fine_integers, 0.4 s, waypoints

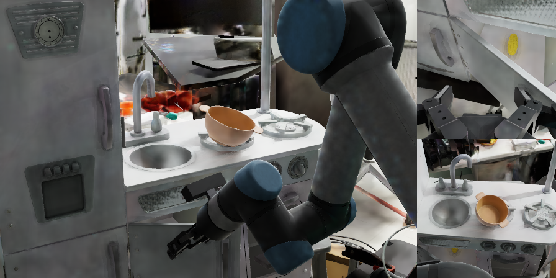R 617 89 153, 67 -4 -74, -7 -100 0, 85. Camera -196 916 835, 63 -69 -36, -74 -67 0
61653,8917,15306,29097,-1043,11189,8482

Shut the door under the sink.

62819,5996,15311,29795,1827,11373,8500
